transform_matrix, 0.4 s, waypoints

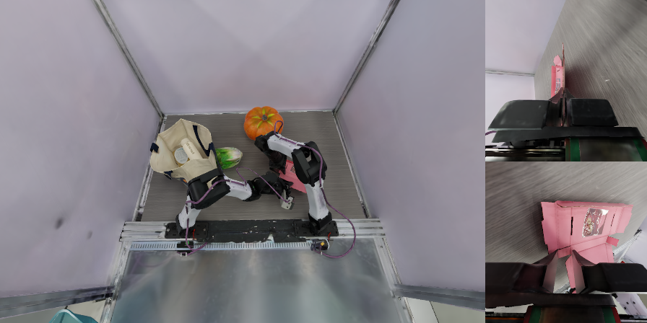R 295 -175 28, 1 -49 -87, -28 -84 47, 31. L 200 -206 66, 9 -93 -36, -54 25 -80, 2. Camera -170 16 951, 50 2 -87, -1 -100 -3
right matrix: 0.960 -0.281 0.014 0.295 -0.238 -0.839 -0.489 -0.175 0.149 0.466 -0.872 0.028; gripper: 0.031
left matrix: -0.837 -0.539 0.093 0.200 -0.267 0.254 -0.930 -0.206 0.477 -0.803 -0.356 0.066; gripper: 0.002

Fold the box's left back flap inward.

right matrix: 0.961 -0.276 0.025 0.298 -0.231 -0.847 -0.479 -0.177 0.153 0.455 -0.877 0.052; gripper: 0.008
left matrix: -0.834 -0.542 0.105 0.202 -0.281 0.253 -0.926 -0.205 0.475 -0.801 -0.363 0.065; gripper: 0.000
